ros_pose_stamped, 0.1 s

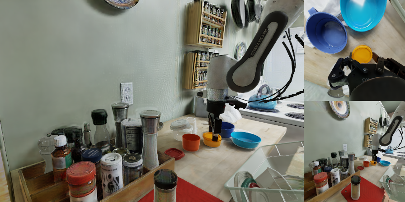R 402 116 35, 0 0 -100, -64 77 0, 78. Camera 79 774 332, 73 -66 -20, -67 -74 1
pose: {position: {x: 0.4017, y: 0.1160, z: 0.0347}, orientation: {x: 0.339, y: -0.941, z: 0.000, w: 0.000}}
gripper: {position: 0.0781}

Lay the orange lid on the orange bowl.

pose: {position: {x: 0.3988, y: 0.1143, z: 0.0336}, orientation: {x: 0.339, y: -0.941, z: 0.001, w: 0.001}}
gripper: {position: 0.0378}
